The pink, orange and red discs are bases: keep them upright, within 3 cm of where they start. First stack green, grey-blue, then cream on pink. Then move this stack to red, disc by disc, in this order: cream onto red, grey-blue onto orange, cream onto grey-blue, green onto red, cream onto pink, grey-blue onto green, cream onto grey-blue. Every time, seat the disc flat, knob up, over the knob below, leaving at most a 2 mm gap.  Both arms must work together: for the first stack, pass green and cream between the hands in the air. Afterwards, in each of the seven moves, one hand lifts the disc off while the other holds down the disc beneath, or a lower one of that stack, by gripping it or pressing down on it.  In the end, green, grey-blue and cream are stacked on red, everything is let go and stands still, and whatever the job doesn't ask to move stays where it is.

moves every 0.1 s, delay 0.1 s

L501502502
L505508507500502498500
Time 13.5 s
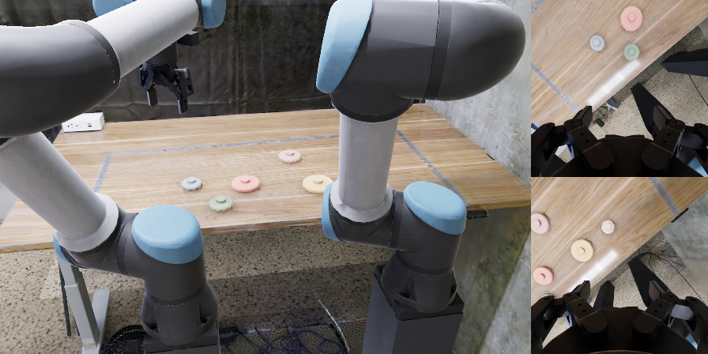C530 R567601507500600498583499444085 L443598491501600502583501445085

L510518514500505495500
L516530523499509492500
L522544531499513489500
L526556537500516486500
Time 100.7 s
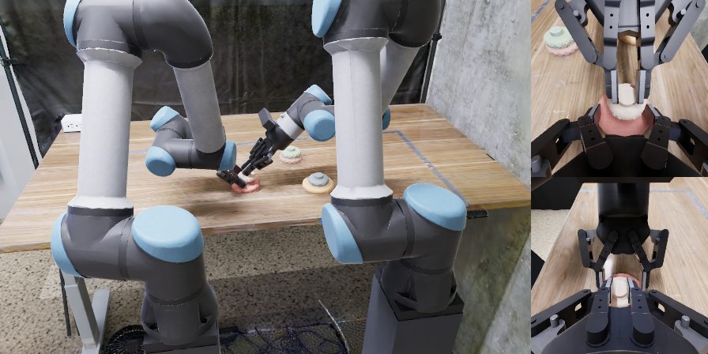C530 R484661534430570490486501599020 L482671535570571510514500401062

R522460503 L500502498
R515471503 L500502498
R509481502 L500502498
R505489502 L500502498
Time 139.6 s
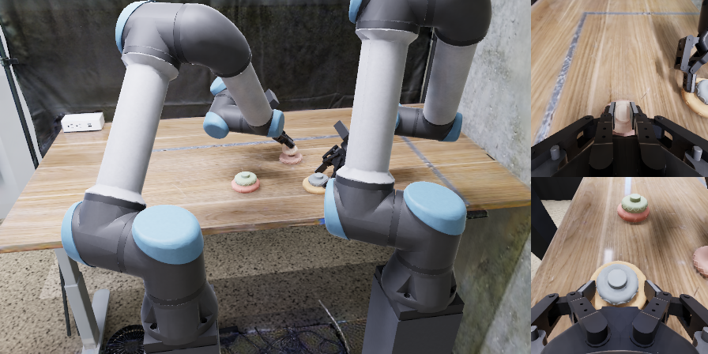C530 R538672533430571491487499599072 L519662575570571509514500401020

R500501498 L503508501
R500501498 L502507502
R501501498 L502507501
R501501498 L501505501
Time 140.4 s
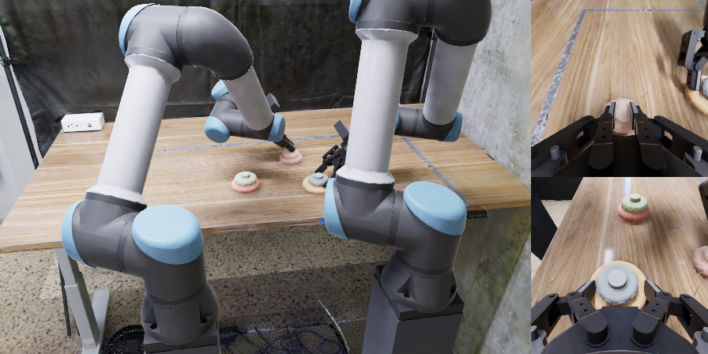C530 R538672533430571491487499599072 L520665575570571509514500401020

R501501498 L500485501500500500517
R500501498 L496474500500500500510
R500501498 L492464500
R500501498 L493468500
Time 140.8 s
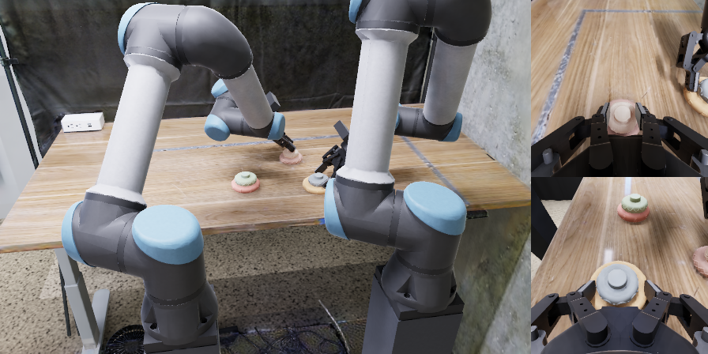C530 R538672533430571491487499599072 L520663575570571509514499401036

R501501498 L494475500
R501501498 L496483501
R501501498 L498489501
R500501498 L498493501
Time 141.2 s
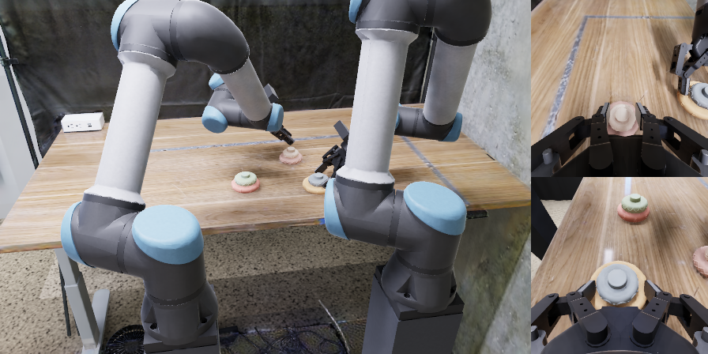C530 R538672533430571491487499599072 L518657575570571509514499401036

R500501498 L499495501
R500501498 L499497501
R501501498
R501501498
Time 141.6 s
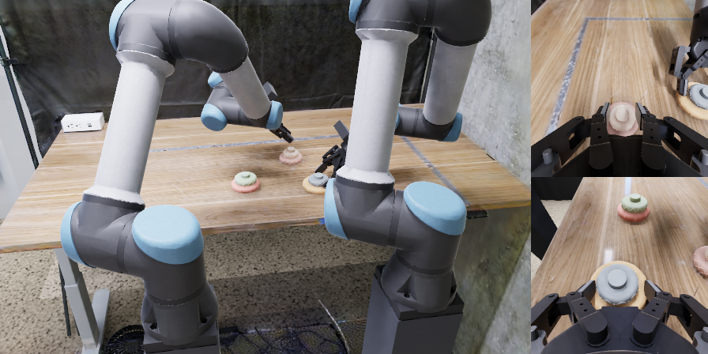C530 R538672533430571491487499599072 L518655575570571509514499401036

R501501498
R500501498
R500501498
R500501498 L507503491
R501501498 L522508468
R501501498 L539514436
R501501498 L552517403
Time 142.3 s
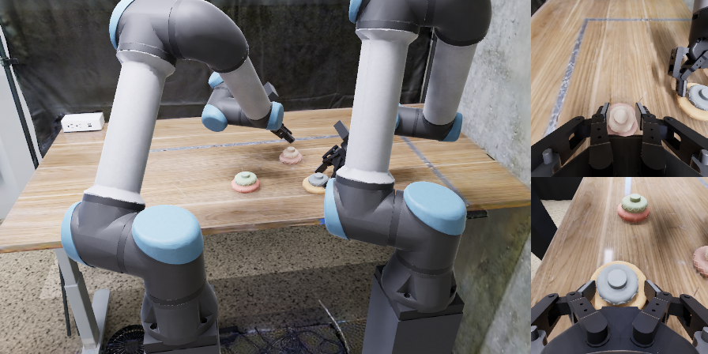C530 R538672533430571491487499599072 L520656573570571510514500401036

R500501498 L555517379
R500501498 L542513400
R500502498 L533510401
R501501498 L522506421
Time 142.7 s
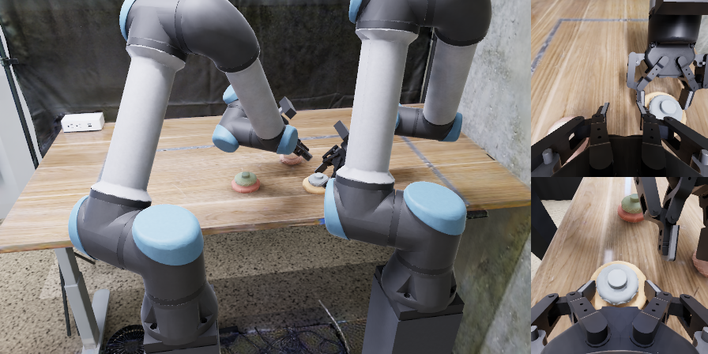C530 R538672533430571491487499599072 L531659549570571510514500401036

R501501498 L514504443
R501501498 L508503463
R500501498 L504502479
R500501498 L502502489
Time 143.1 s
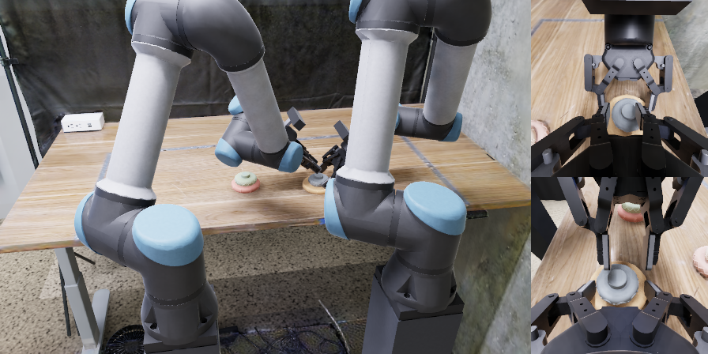C530 R538672533430571491487499599072 L535660535570571510514500401036

R500501498 L501501494
R501501498 L500501496
R501501498 L500501497
R501501498
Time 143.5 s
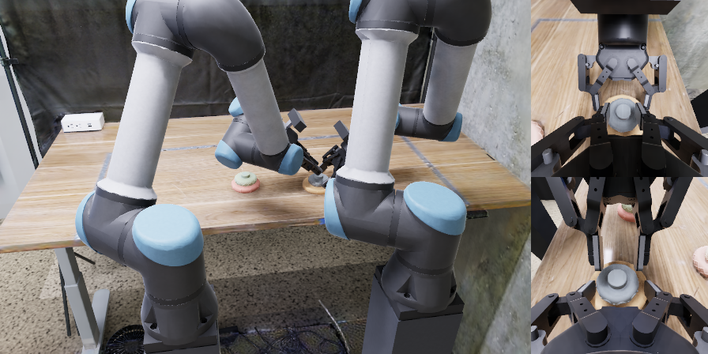C530 R538672533430571491487499599072 L536660533570571510514500401036

R500501498
R500501498
R500501498
R501501498
R501501498 L502502501
R501501498 L505504502
R500501498 L506506502
R500501498 L506509502
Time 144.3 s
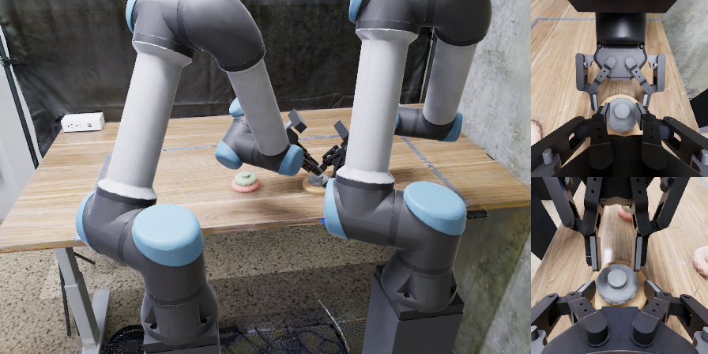C530 R538672533430571491487499599072 L536661532570571509514500401036

R500501498 L505510502
R501501498 L504510502
R501501498 L504510501
R501501498 L504510501
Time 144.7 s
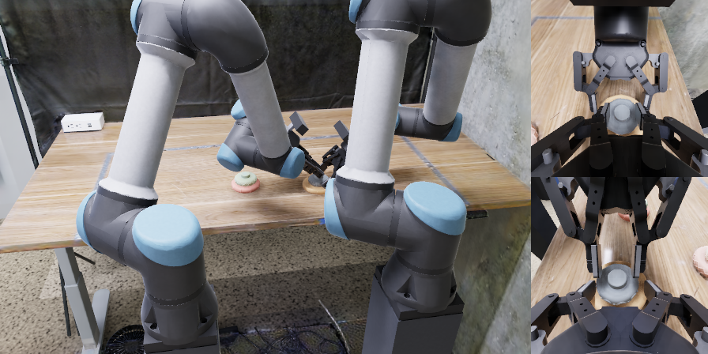C530 R538672533430571491487499599072 L537663532570571509514500401036

R500501498 L503508501
R500501498 L502507501
R500501498 L502504501500500500463
R501501498 L501503502500500500463
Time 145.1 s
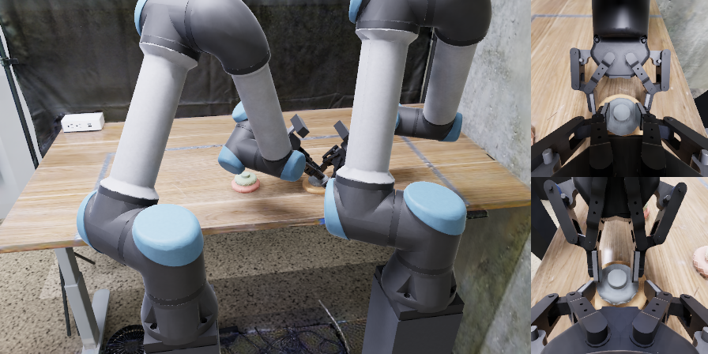C530 R538672533430571491487499599072 L538665532570571509514500401036

R501501498 L501502502500500500463
R501501498 L501501502
R500501498 L501494501500500500478
R500501498 L500488501500500500481
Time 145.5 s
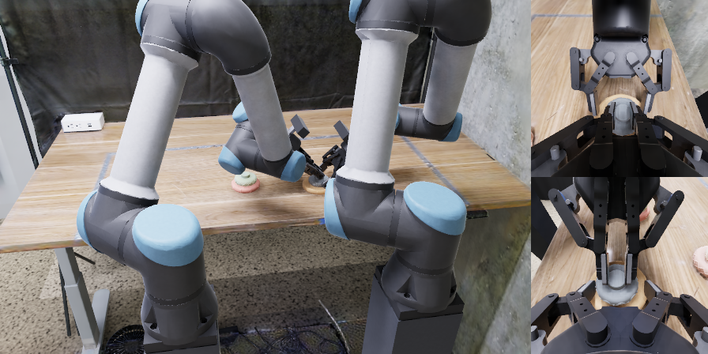C530 R538672533430571491487499599072 L538665532570571509514500401019

R500501498 L493476500500500500481
R501501498 L485465499500500500481
R501501498 L478457499
R500501498 L472452498
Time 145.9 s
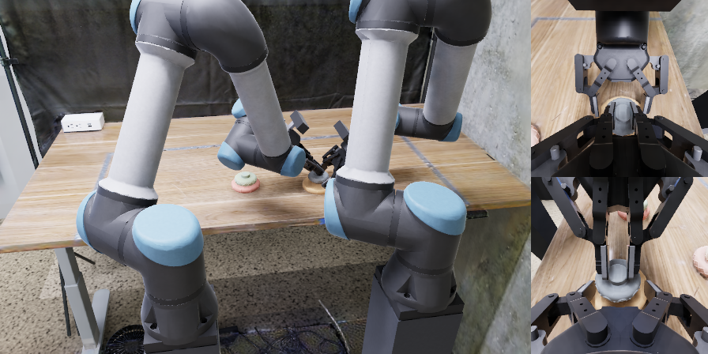C530 R538672533430571491487499599072 L537661533570571509514500401019

R500501498 L477462497
R500501498 L483473497
R501501498 L489484497
R501501498 L493492498
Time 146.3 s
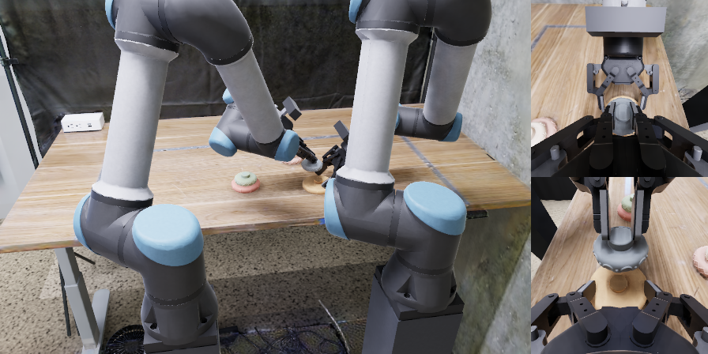C530 R538672533430571491487499599072 L532651533570571510514500401019

R501501498 L496496498
R500501498 L497498499
R500501498
R500501498
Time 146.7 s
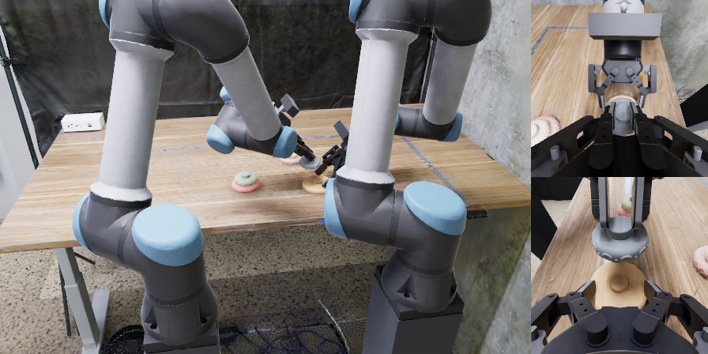C530 R538672533430571491487499599072 L530650532570571509514500401019

R501501498
R501501498
R501501498
R500501498 L490503503
R500501498 L461508508500501501490
R500501498 L422513512500501502490
R501501498 L384518512
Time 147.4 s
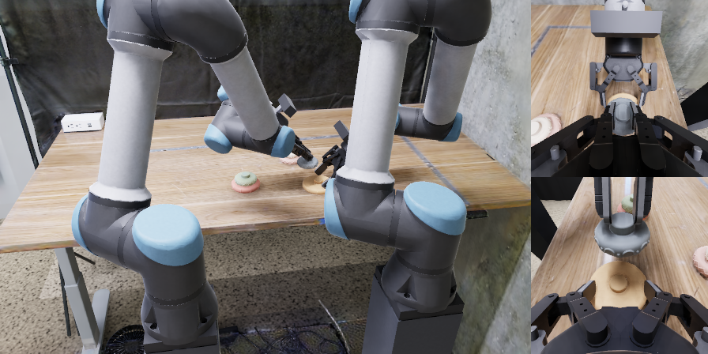C530 R538672533430571491487499599072 L527650533570571509514500401019

R501501498 L399515509
R501501498 L387514503
R500501498 L391511497500500498490
R500501498 L406509494
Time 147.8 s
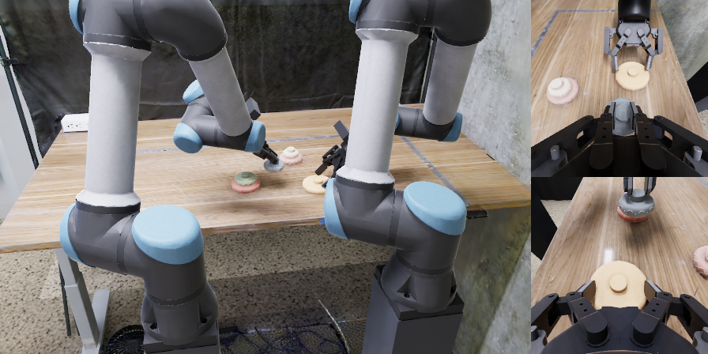C530 R538672533430571491487499599072 L502654536569572509513500401019

R500501498 L431505494
R501501498 L457503495
R501501498 L477501497
R501501498 L489500498
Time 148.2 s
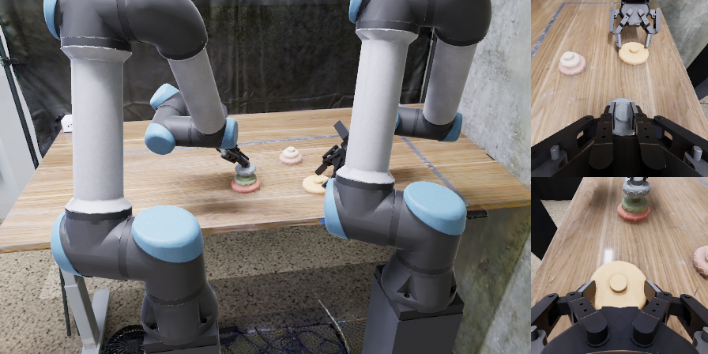C530 R538672533430571491487499599072 L483656535570571509513500401019

R500501498 L495500499
R500501498 L498499499
R500501498
R501501498
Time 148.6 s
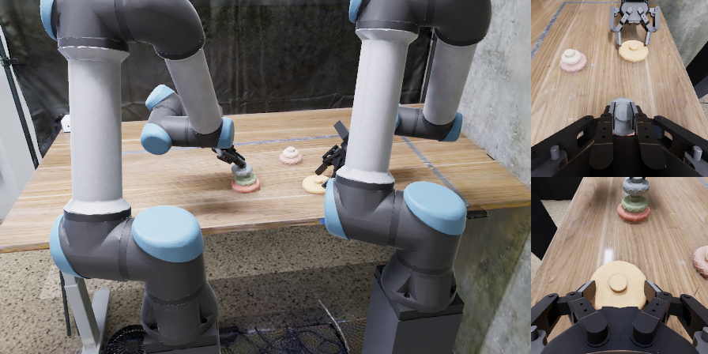C530 R538672533430571491487499599072 L481656535570571509513500401019

R501501498
R501501498
R500501498
R500501498 L504501501
R500501498 L507502501
R501501498 L508504502
R501501498 L509507502
R501501498 L507509501
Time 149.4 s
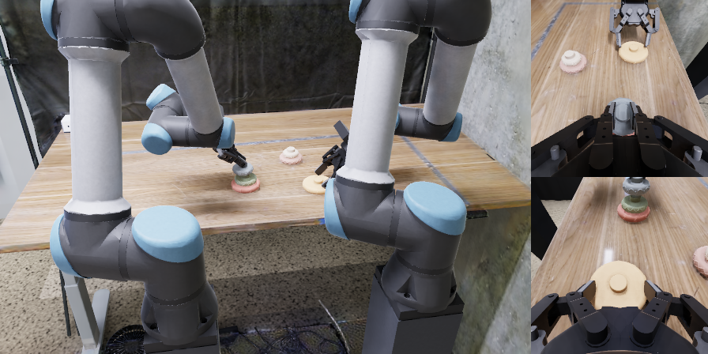C530 R538672533430571491487499599072 L482656535570571509513500401019

R500501498 L505511501
R500501498 L503511500
R500501498 L502511500
R501501498 L501511500
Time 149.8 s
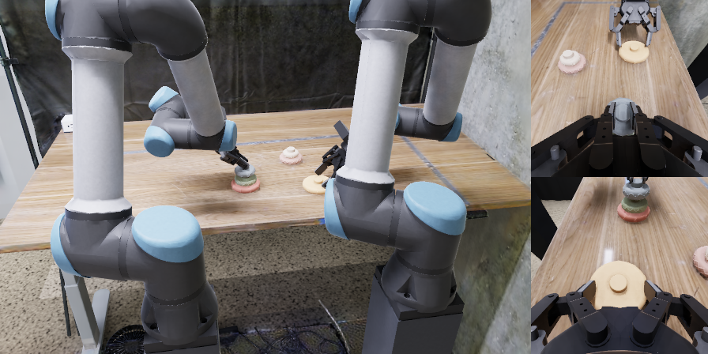C530 R538672533430571491487499599072 L484657535570571509513500401019

R501501498 L501511500
R501501498 L501509500
R500501498 L501507500
R500501498 L501505500500499500517
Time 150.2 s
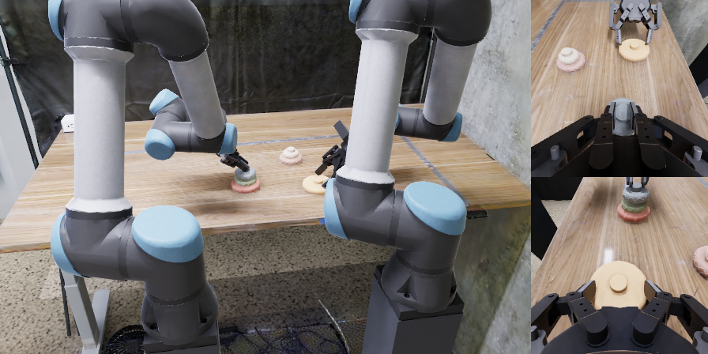C530 R538672533430571491487499599072 L484659535570571509513500401019

R500501498 L501503500500499500517
R501498498 L500500500500500500517
R501495498 L500496500500500500517
R502489498 L499491500500500500510
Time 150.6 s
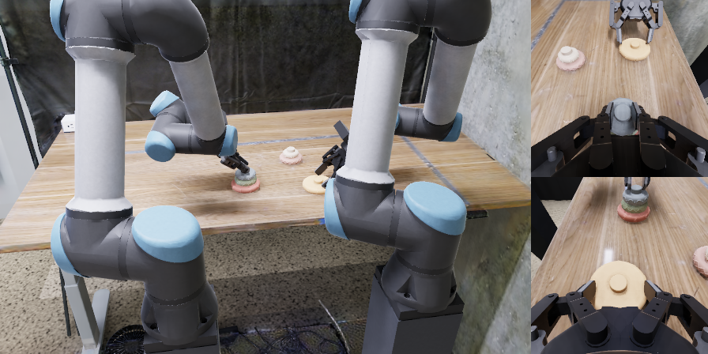C530 R538672533430571491487499599072 L484660535570571510514500401031

R502484499 L499486500
R506479500499500500485 L495481500
R510476501500500500486 L491477499
R509481502500500500486 L492480500
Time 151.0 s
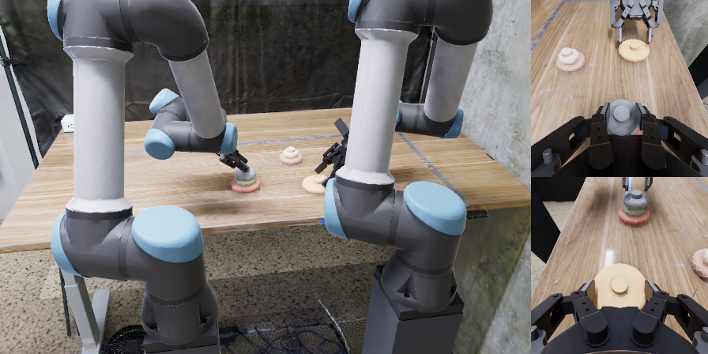C530 R538669533430570490487500599071 L484658535570571509514499401036

R508486502 L493484501
R505491501 L496488501
R504495501 L497492502
R503496501 L498494502
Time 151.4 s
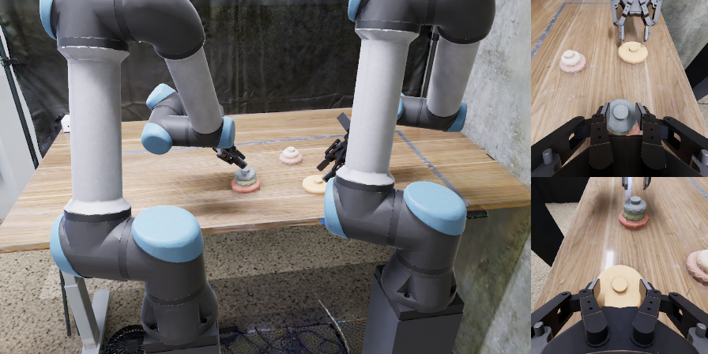C530 R539666533429570490487500599057 L482655534570571509514499401036

R502497501 L499494502
R502498501 L499495502
L499496502
L500498501
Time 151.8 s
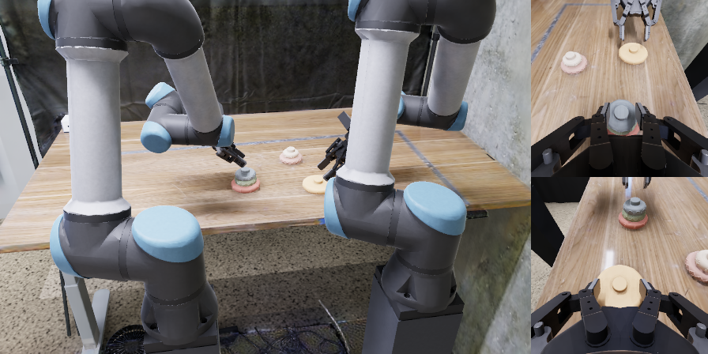C530 R540665533430570490487500599057 L482654535570571509514500401036

hold
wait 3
R498500510
R493499536
R484500570
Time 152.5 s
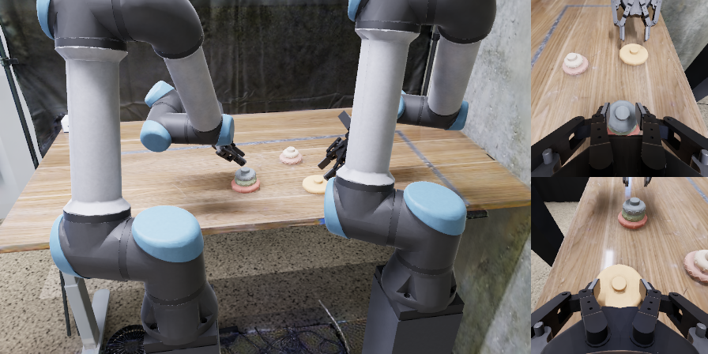C530 R540665534430571491487500599057 L482653535570571510514500401036

R471502602
R457506621
R462506598
R456509591
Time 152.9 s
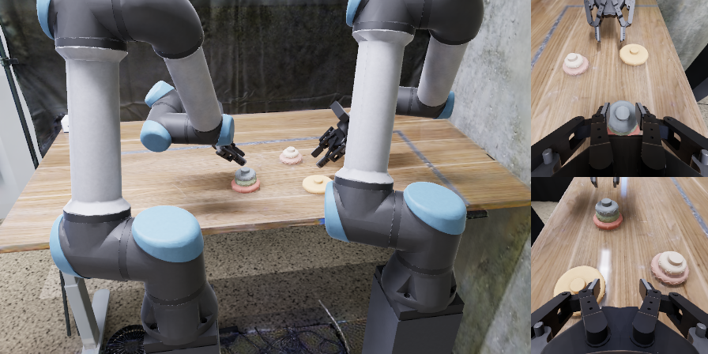C530 R536665555430571491487499599057 L482653535570570510514500401036

R461509569
R470508547
R480506529
R488505515
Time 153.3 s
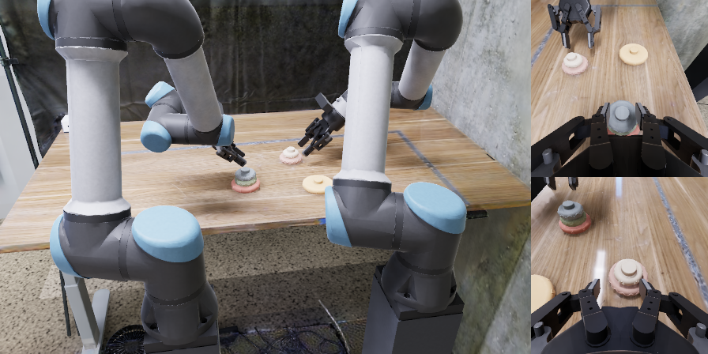C530 R527666573430571491487499599057 L482654535570571510514500401036

R493504507
R496503502
R497503500
R498503500
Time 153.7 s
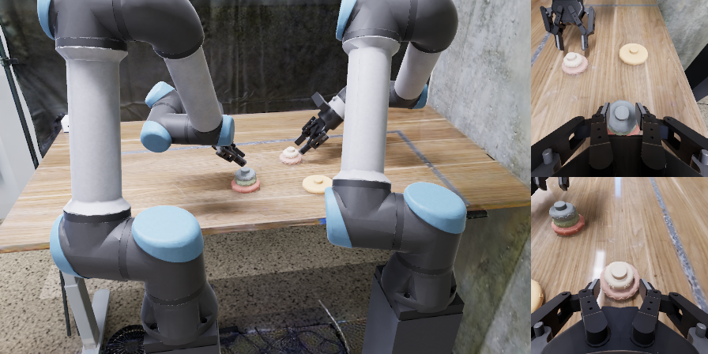C530 R525667576430571491487499599057 L482654535570571510514500401036

R498502499
hold
hold
hold
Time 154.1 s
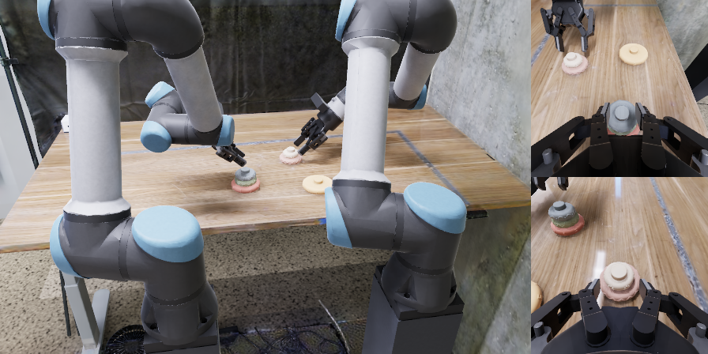C530 R525667576430570490487500599057 L482654535570571510514500401036

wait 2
L506500511
L522503537
L548507571
L575512602
L567511589
L583515595
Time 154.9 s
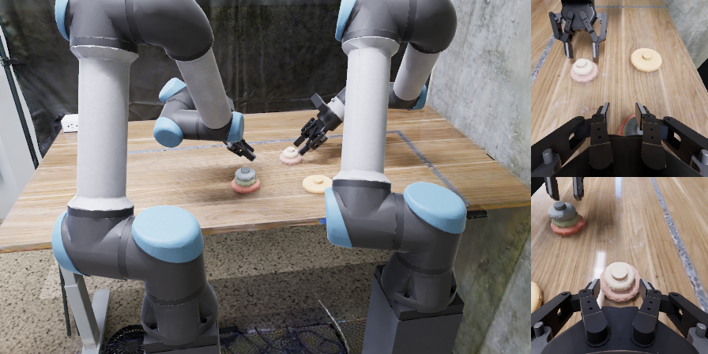C530 R525667576430570490487500599057 L491655548570571509514499401036

L586517588
L578516574
L559512553
L538508533
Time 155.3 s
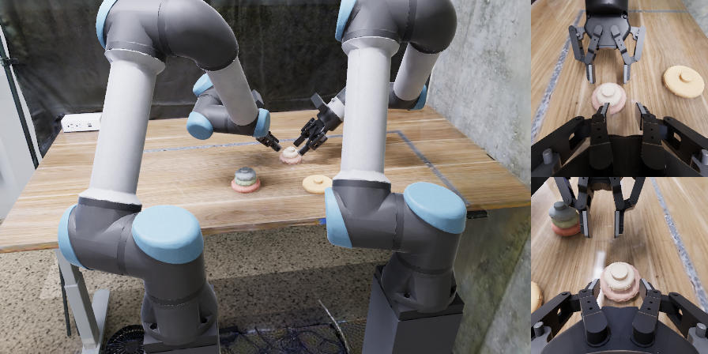C530 R525667576430570490487500599057 L510659569570571509514499401036

L521504518
L511501510
L506500506
L503499504
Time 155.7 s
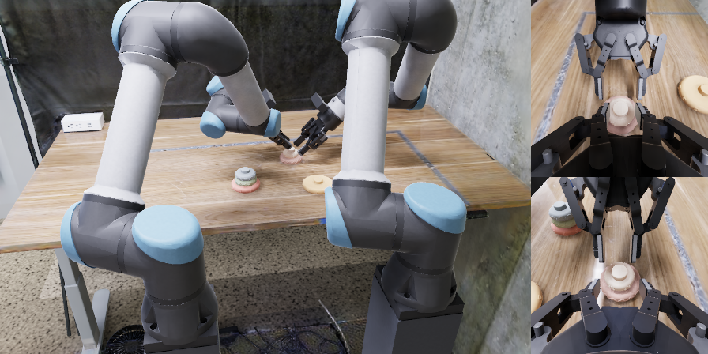C530 R525667576430570490487500599057 L517661574570571509514499401036

L502499502
hold
hold
hold
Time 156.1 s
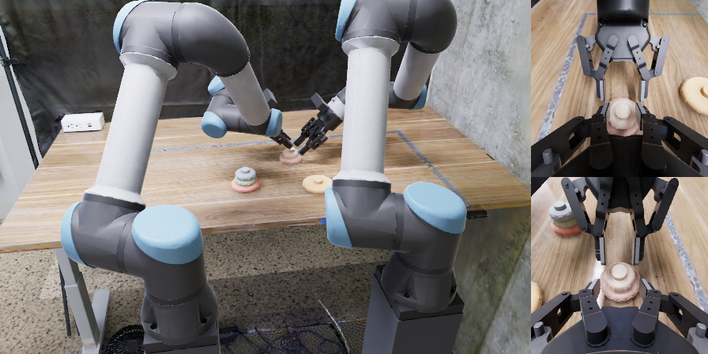C530 R525667576430571491487500599057 L518661575570571510514500401036

hold
R497501500
R494501499
R493501499
R491502499
R490503498
R490504498
R491505498 L501501500
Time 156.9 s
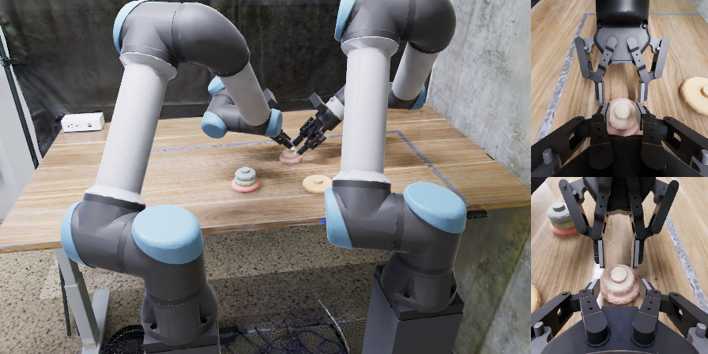C530 R523667576430571491487500599057 L518661575570571510514500401036

R491507498 L502502501
R492507498 L504503501
R493508498 L504503501
R494508497 L504504501
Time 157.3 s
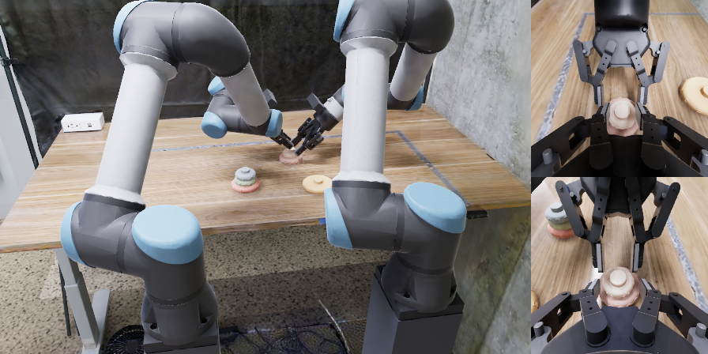C530 R522668576430571491487499599057 L518661575570571510514500401036

R495508497 L504505501
R496508497 L504505501
R496508498 L503505502
R497508498 L503505502
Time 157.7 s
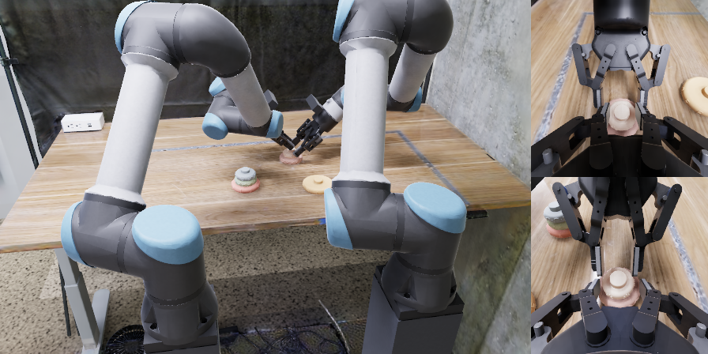C530 R521668576430571491487499599057 L519662575570571509514500401036

R497508498 L503505502
R497508498 L503505502
R497507498 L503505502
R497507498 L503505502
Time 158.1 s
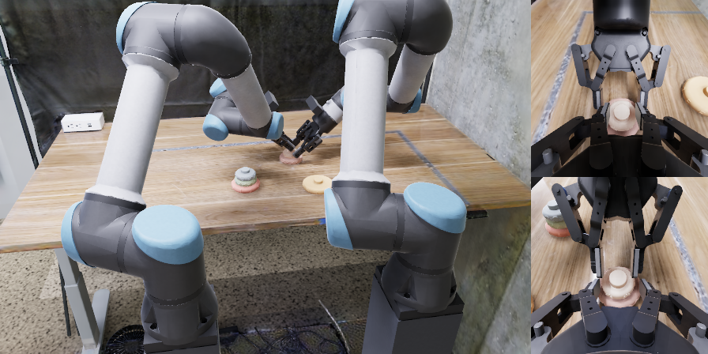C530 R521669576430571491487499599057 L519663575570571509514500401036

R497507498 L502504502
R497507498 L502504502
R497508498 L502504502
R497508498 L502504502
